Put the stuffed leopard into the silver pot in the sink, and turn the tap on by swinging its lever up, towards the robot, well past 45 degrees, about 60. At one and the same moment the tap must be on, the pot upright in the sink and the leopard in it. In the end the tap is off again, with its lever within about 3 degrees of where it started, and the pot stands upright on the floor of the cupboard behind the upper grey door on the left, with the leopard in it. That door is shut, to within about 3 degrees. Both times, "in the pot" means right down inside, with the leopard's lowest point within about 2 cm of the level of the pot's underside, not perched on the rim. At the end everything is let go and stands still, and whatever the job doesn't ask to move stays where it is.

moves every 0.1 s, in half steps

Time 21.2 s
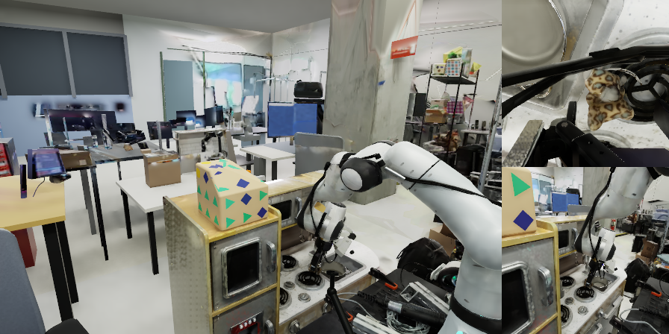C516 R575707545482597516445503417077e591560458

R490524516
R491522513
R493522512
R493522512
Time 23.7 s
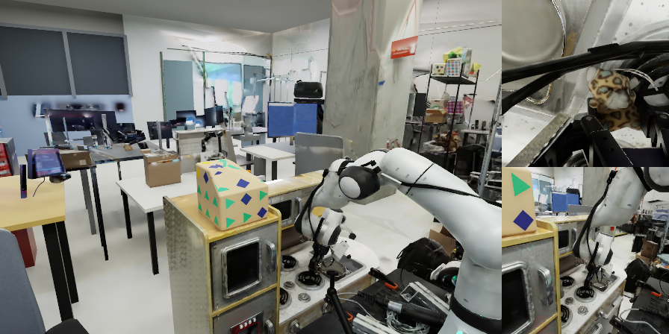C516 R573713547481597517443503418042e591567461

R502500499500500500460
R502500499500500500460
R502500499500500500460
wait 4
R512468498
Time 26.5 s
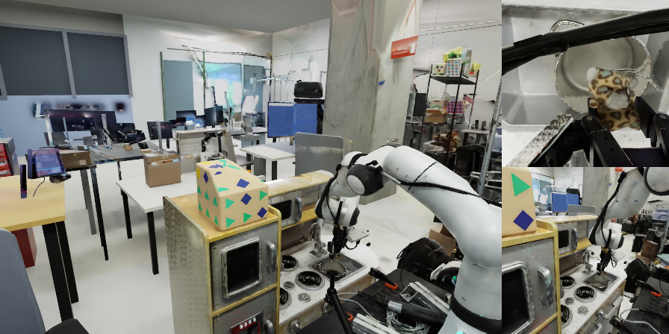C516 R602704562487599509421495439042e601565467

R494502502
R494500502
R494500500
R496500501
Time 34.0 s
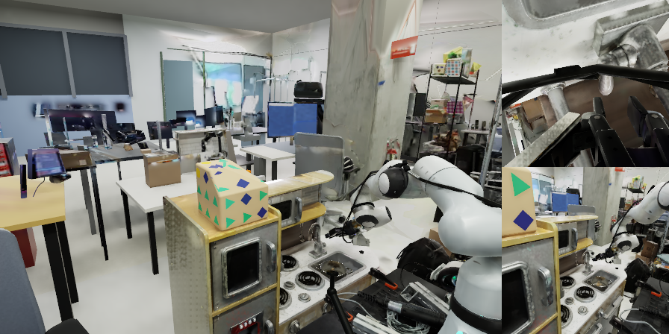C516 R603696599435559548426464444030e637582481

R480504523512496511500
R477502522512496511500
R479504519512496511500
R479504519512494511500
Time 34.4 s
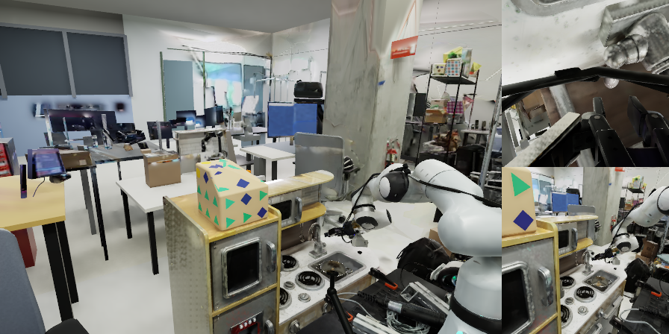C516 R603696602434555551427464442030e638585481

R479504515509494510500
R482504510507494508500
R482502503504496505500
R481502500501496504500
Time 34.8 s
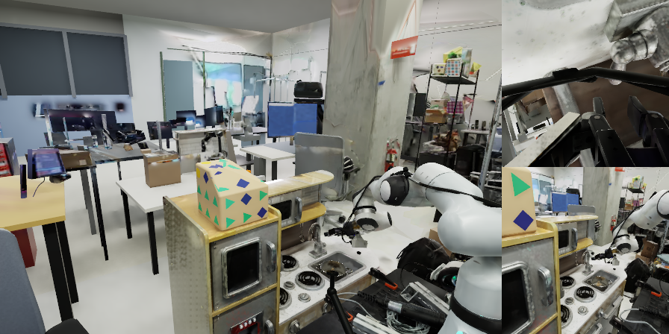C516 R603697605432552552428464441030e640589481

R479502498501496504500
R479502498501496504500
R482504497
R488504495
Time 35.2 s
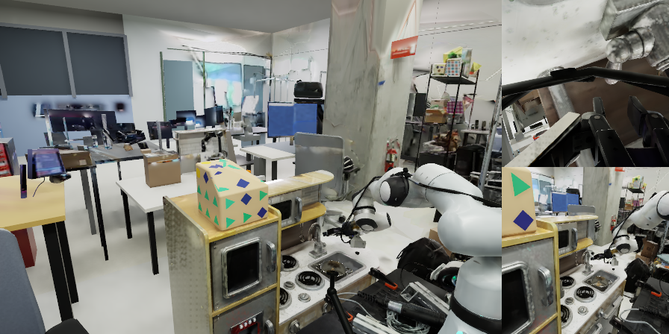C516 R601696605431550552429463440030e639590481

R493502498
hold
hold
hold
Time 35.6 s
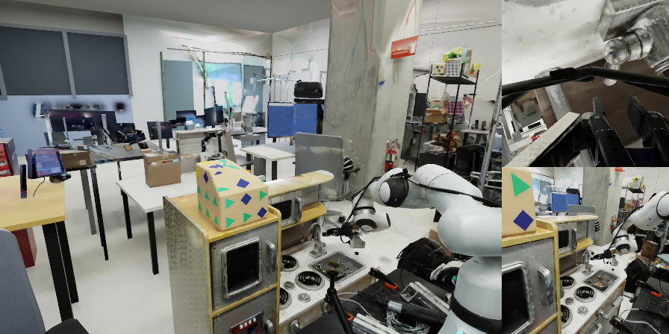C516 R600697605430550551429463440030e639590481

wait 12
R492508502
R484514509
R477520515
R475526520
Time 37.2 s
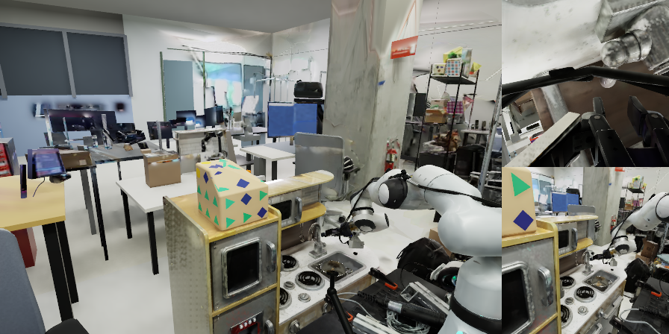C516 R598697605430550551430463439030e638592481

R474530523
R476530524
R486526523
R490524522
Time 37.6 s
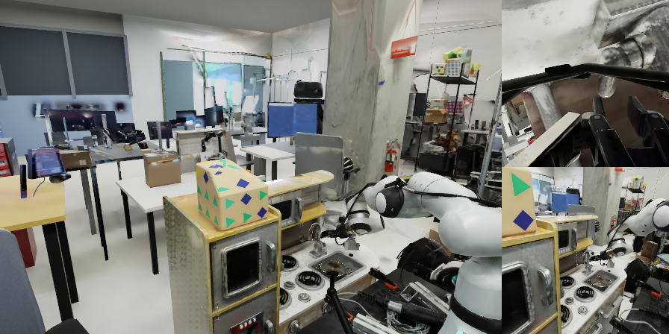C516 R593700607429549551430462439030e636599479

R495522518
R496522516
R500520515
R499520511
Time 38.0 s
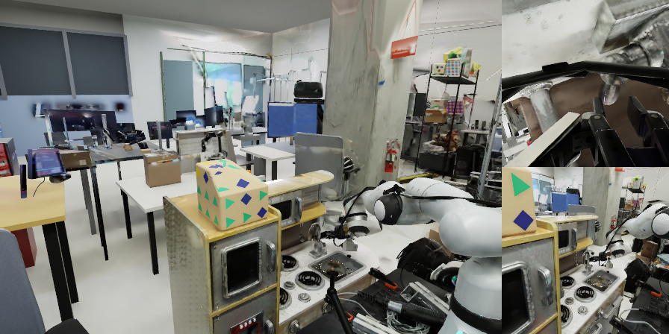C516 R592702608429549551430462439030e634605478

R501522510
R502520508
R504516507
R506512506
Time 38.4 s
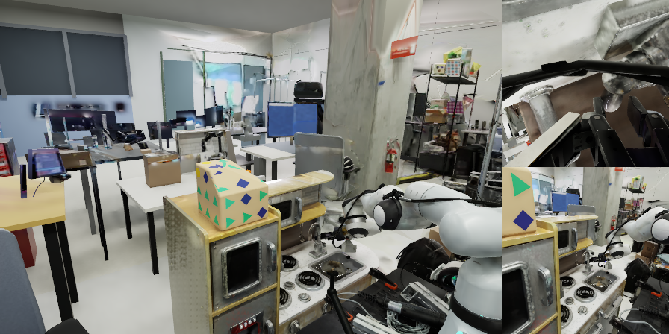C516 R591704608429549551430463439030e634609477

R506508506
R506506505
R507506504
R507506504
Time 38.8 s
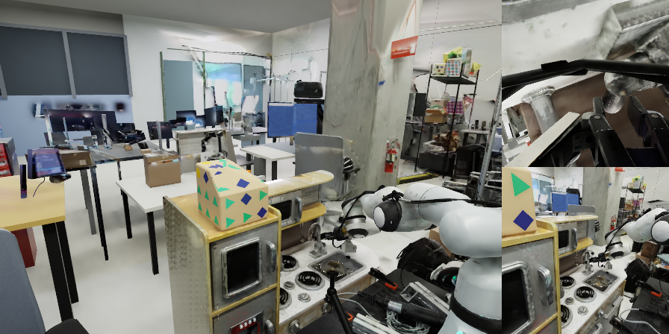C516 R591705608430550551430463439030e634610477

R506504505
R503502503
hold
hold
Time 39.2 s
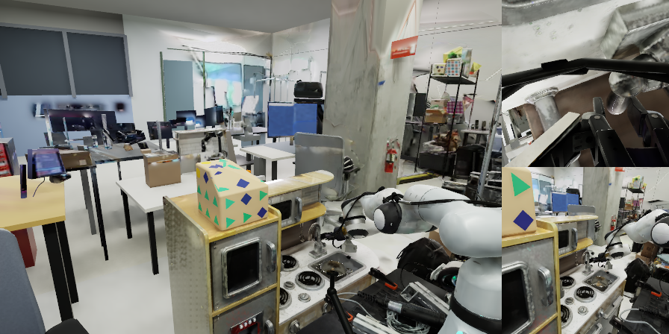C516 R592705609430550551429463440030e634611476

hold
hold
R500498500500500500469
R499500498500500500469
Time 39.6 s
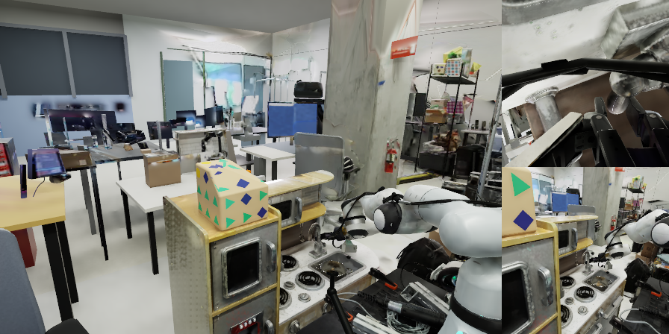C516 R592705609430550551429463439024e634611476

R499500498500500500472
R504500501500500500479
R504500501500500500479
R504500501500500500479
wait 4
R505488496502494499490
R508476491501488498490
R510466484505480496490
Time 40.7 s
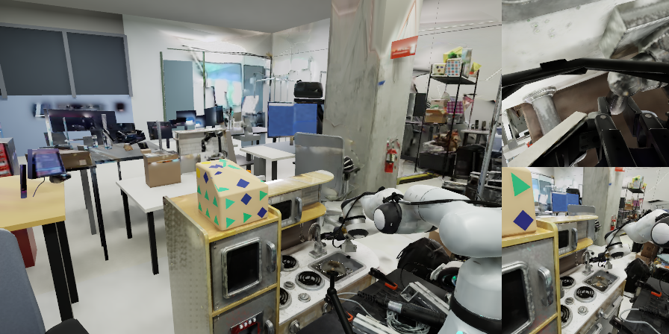C516 R591705609430550551430464439021e634611476

R514458479507472496490
R518454471510466493490
R523452466514464490490
R526458463514466485490
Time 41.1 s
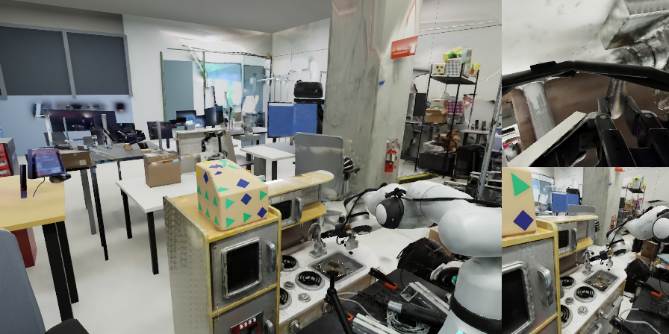C516 R592701607425550544438471427021e636607478

R526464463512472486490
R526470463510476486490
R525476465507482489490
R525478465507484489490
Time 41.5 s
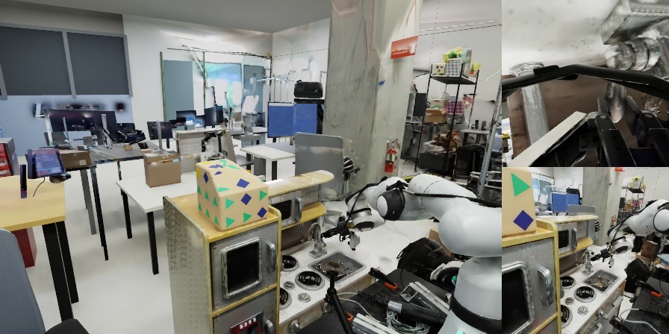C516 R594699605425552540443479420021e637600479

R526480463507484489490
R528482462509484487490
R526484463507486489490
R524486468504490493490
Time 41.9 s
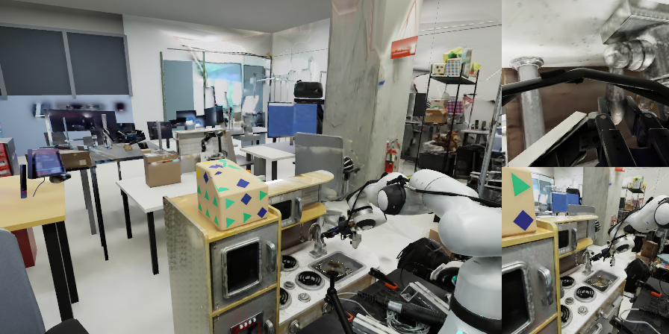C516 R595697603425554539446485417021e638596480

R520490471502492493490
R519490473501494496490
R518492476
R516492476
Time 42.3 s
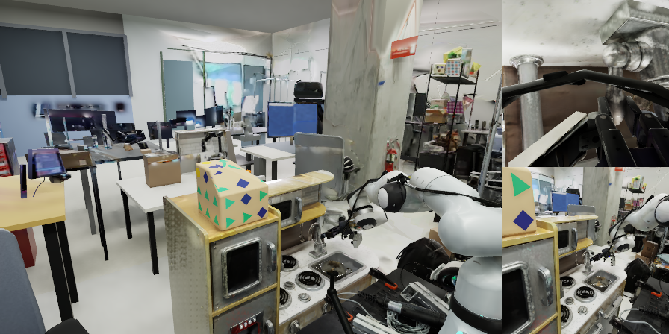C516 R595697602425554538447487416021e638594480

R516492478
R514494479
R513494481
R513494481
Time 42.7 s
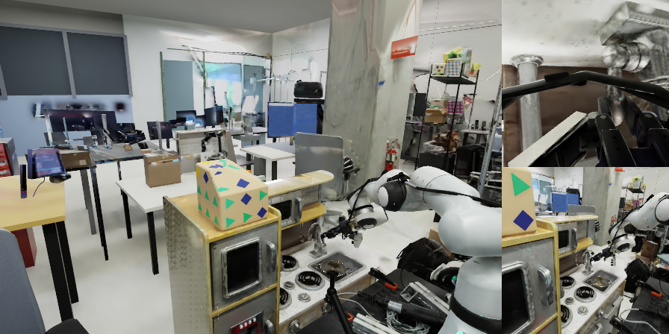C516 R596697601426555538448488415021e638593481

R514494483
R512494484
R512494484
R512494484496500501514
R512494484496500501509
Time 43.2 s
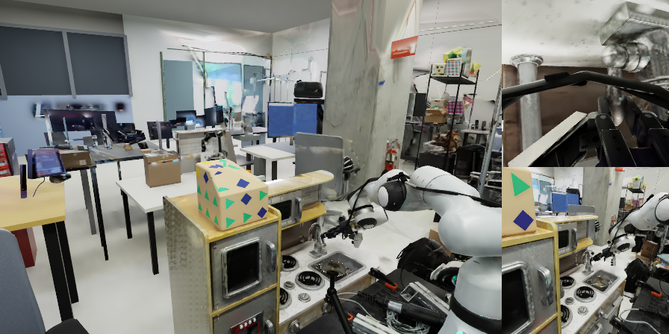C516 R596697601426555538448489415021e638592481

R512494484496500501509
R512494484496500501508
R501496483
R491498484
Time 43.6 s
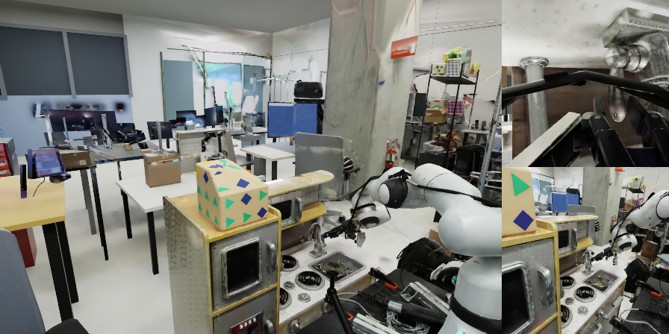C516 R599696601426556538447488416030e639590481

R486502488
R485502492
R489504497
R492502500
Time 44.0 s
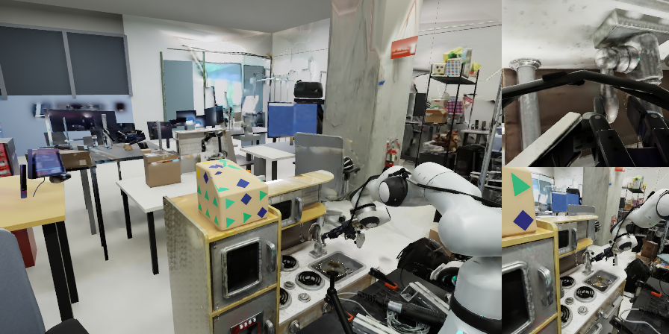C516 R598696599425555537448486416029e639588481

R495500504
R509496489501508496500
R521490475500518492500
R521492475500518492500
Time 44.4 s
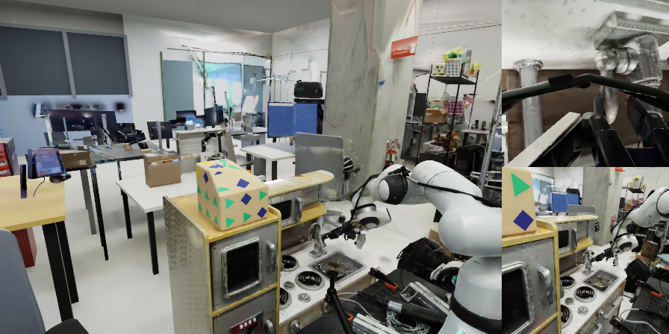C516 R599696598427556540445487418029e638586481

R514490477498512492500
R505492484498506494476
R504496493499504496476
R503500497501504498479
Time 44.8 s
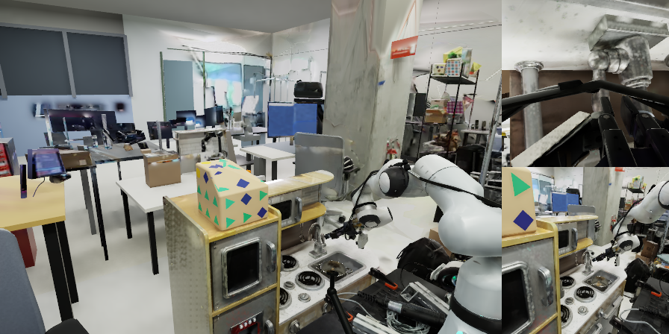C516 R600695595429557541443488419012e638580481

R504502501501504498489
hold
R503498503
R504496505
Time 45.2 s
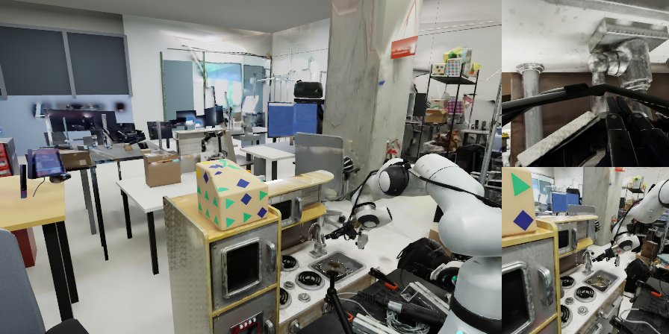C516 R600695595430558543441489420005e638579481

R503496503
R503498503
hold
hold
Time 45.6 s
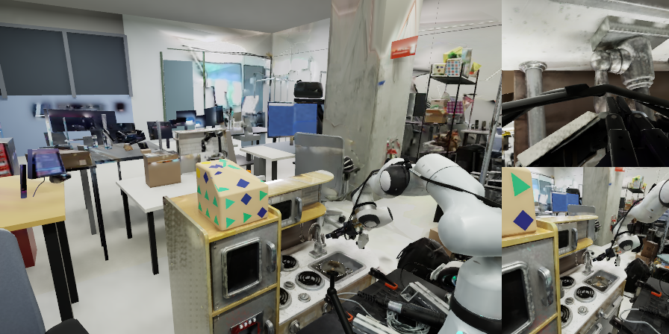C516 R601695596430557543441489420005e638579481

hold
R487506512
R479510525
R471514540500504500494
R463520551498508499514
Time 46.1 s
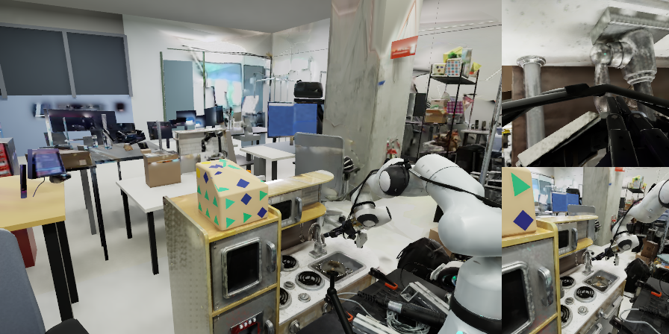C516 R599694597430557544441489420004e638579481

R464532553498510499500
R463540551498512499500
R475538541498508499494
R481538535499508498486
